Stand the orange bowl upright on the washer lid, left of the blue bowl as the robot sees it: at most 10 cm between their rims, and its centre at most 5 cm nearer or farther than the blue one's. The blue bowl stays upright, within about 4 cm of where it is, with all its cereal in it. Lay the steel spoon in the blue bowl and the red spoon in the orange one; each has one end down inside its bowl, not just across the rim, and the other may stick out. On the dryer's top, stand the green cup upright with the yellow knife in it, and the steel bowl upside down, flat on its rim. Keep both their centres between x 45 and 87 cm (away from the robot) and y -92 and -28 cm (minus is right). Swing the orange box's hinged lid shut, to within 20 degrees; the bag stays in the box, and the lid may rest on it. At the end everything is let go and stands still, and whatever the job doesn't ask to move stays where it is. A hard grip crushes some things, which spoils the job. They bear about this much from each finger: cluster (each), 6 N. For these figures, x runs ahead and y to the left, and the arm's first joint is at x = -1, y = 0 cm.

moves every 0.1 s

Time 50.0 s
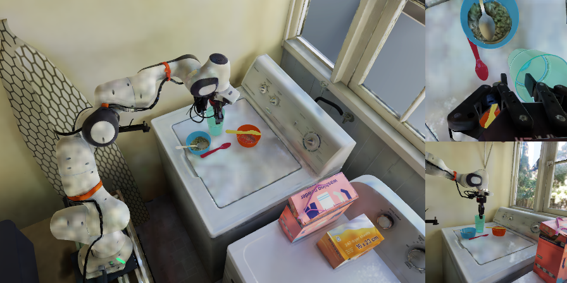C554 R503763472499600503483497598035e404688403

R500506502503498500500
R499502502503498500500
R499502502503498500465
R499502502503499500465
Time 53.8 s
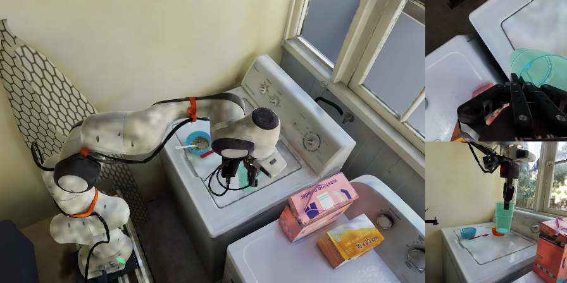C554 R530728372500600508511492599004e411669360

R523519414498505500497
R523526417498505500497
R524531421499505499497
R525535426500507499497
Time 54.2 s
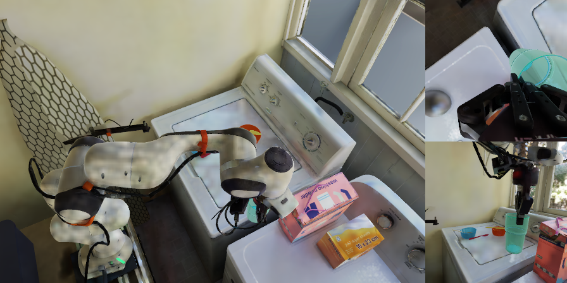C554 R536738346500600506515494599004e416670343

R525538426500508499497
R524540430499508499497
R523541434499508499497
R520532446498507499497
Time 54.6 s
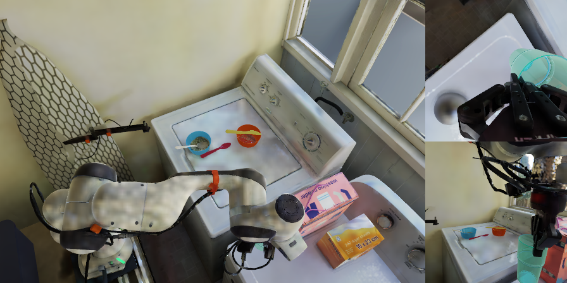C554 R541753326500600509520492598004e422674326

R517523455497506499497
R513507471496505499497
R510494482496504498497
R508485488495503498497
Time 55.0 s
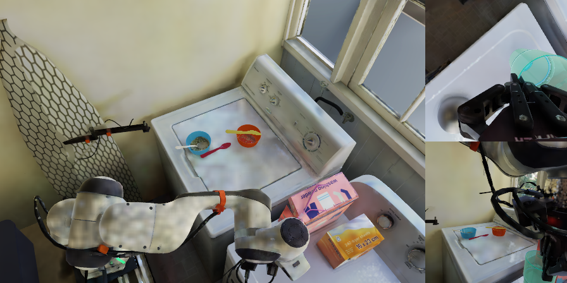C554 R544761319499599511522490597004e425678319

R506482489495503498497
R504483489494503498497
R503485488495503499497
R501487489495503499497
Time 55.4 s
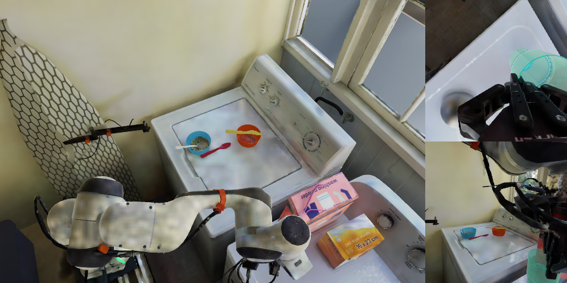C554 R546758318501600509524491597004e426678320

R499490492496502500497
R496494496
R495498498
R495500499
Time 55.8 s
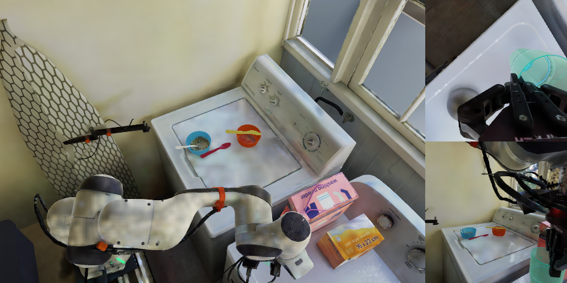C554 R546756316502600506525494597004e425678321

R496502499
R498502500
R499502501
R499502501
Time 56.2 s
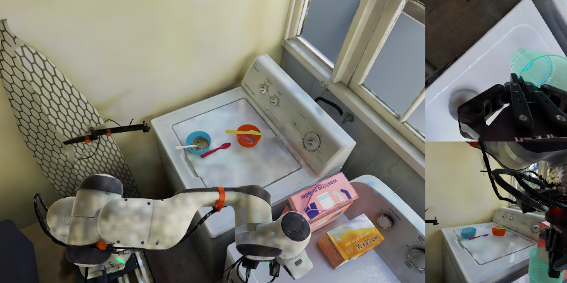C554 R545756316501600505525495597004e425678321

R500502501
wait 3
R500511499
R500521498
R501525498
R504525498
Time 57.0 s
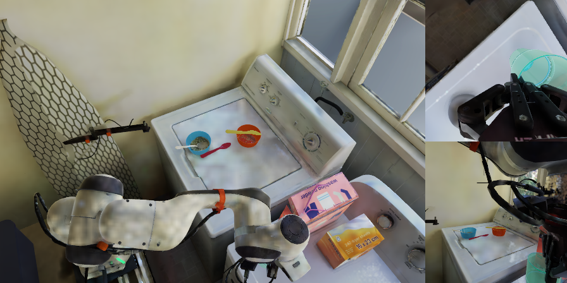C554 R543761315499600505525495597004e425678321

R506522499501499497497
R507519500501499497497
R508513500501499497497
R508508501501499497497
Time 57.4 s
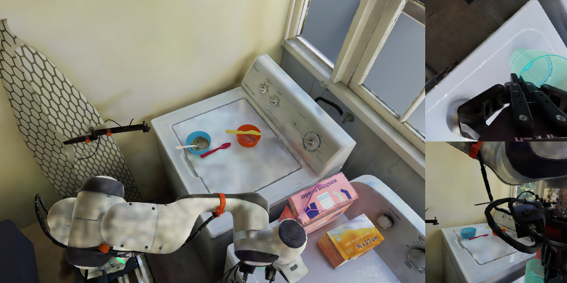C554 R543765315499600505525495597004e426678320

R508505501501499497497
R508503501501499497497
R508503501501499497497
R508503501501499497497
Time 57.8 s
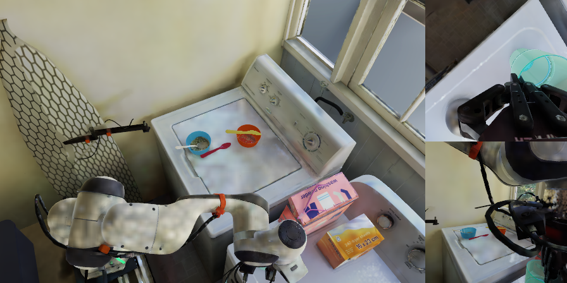C554 R544766315500600506525495597004e426678319

R507503501501499497530
R505502501500499498530
R502501500500499499529
R500500500500500500520
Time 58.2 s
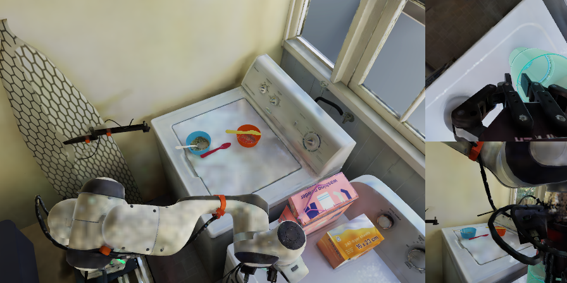C554 R545767315502600506525494597027e426679319

R500499501500500500511
hold
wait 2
R499486500
R499472499
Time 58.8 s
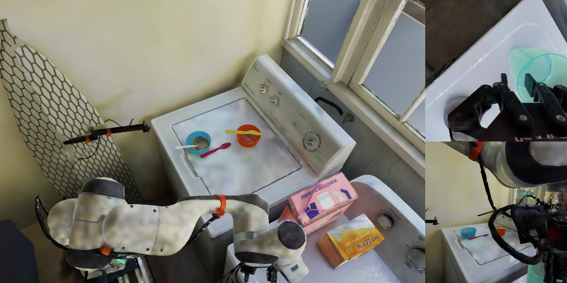C554 R545766315502600506525494597034e426678319

R497460510
R492452521500499500500
R484459547500498499500
R477469567500498498500
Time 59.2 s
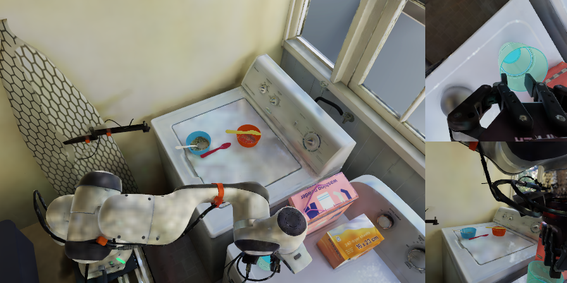C554 R547755323506600507523492597034e424676325

R471481580498498497500
R468490583496498496500
R468498580494499495500
R469501575493500495500
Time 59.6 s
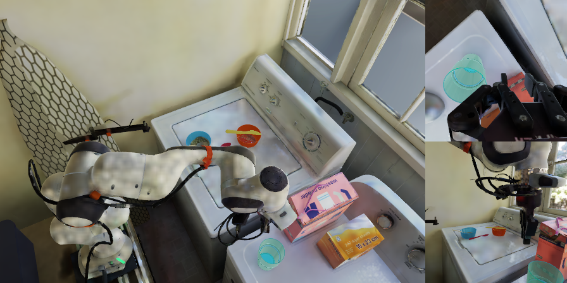C554 R541751352509599510518489598034e416670344

R472503573492500494500
R475503574493500493500
R477503576494500492500
R478503576495500492500
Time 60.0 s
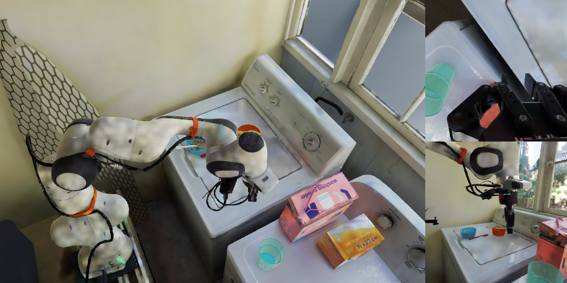C554 R534753377514599505513493599034e407669365

R479503578496501492500
R480504580497502493500
R481506583498502493505
R482508585499502493505
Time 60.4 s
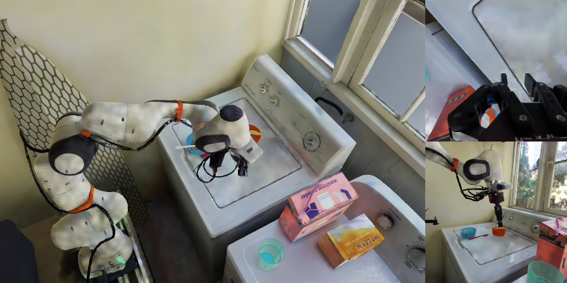C554 R529754402521598501510496599036e399671375

R482510585500502493507
R483512586500501493500
R483513586500501494500
R485513587499501494500
